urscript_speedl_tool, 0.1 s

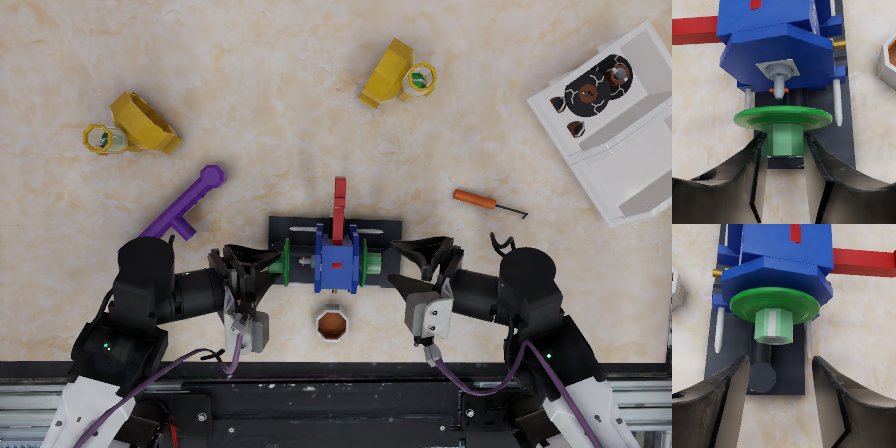R 104 683 -137, -90 41 14, 3 -27 96, 50. L -71 686 -138, 90 42 9, -2 26 -97, 28. Camera 783, 3 99 -11, 100 -3 0

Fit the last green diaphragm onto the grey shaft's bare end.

speedl(in_tool([0.007, 0.006, -0.004, -0.01, -0.01, -0.02]), a=5) # right
rq_move(116) # right
speedl(in_tool([0.000, 0.000, 0.000, 0.00, 0.00, 0.00]), a=5) # left
rq_move(255) # left
